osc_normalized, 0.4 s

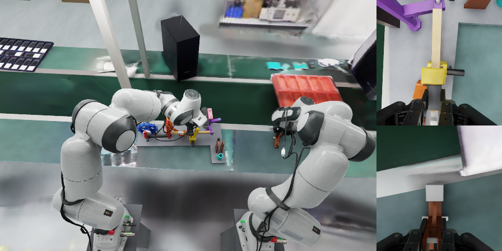R 537 -577 47, 1 0 -100, -20 -98 0, 24. L 486 -5 121, 2 0 -100, -99 -10 -2, 20. Camera -132 6 1185, 53 0 -85, 4 -100 2

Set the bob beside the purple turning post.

[-0.003, 0.002, 0.000, -0.004, -0.003, 0.000, 1.00, 0.004, 0.023, 0.008, 0.077, 0.024, -0.013, 1.00]
